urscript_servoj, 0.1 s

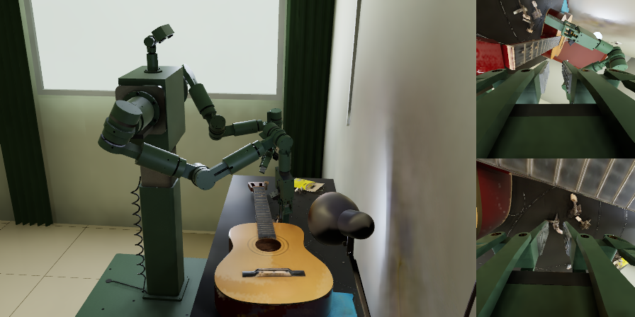R joints 152 -107 71 50 23 -104 13, 529 -171 69, 2 26 -96, -34 91 24, 26. L joints -126 -120 57 -76 -39 117 -22, 437 58 183, -12 -97 -19, 34 -22 91, 23. Camera 522 -1773 891, -10 93 -34, 99 11 0
servoj([2.6527, -1.8752, 1.2324, 0.8784, 0.4023, -1.8207, 0.2203]) # right
rq_move(176) # right
servoj([-2.1972, -2.0945, 1.0029, -1.3309, -0.6845, 2.0456, -0.3907]) # left
rq_move(187) # left

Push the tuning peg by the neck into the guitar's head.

servoj([2.6541, -1.8778, 1.2339, 0.8401, 0.4082, -1.7897, 0.2109]) # right
rq_move(172) # right
rq_move(181) # left
